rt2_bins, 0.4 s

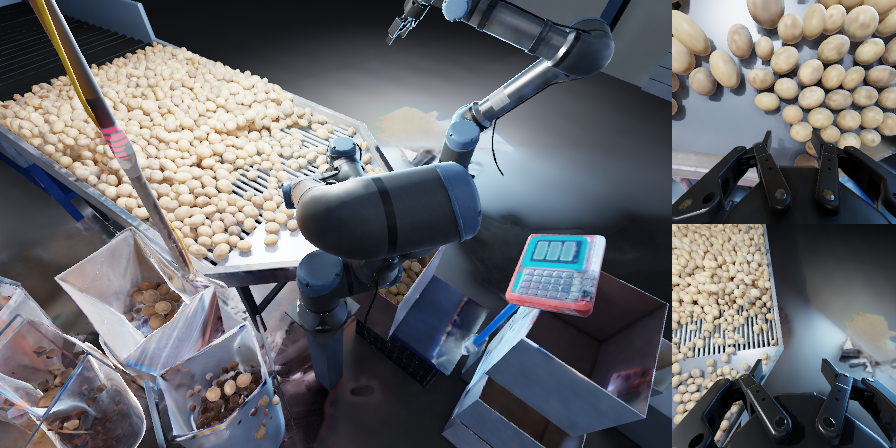R 376 -447 638, 50 1 -87, 1 -100 -1, 87. L 142 128 277, 0 0 -100, -49 -87 0, 63. Camera -318 678 1110, 43 -48 -76, -75 -66 -1

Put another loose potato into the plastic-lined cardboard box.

0 128 128 128 128 128 128 0 112 123 121 127 128 115 74
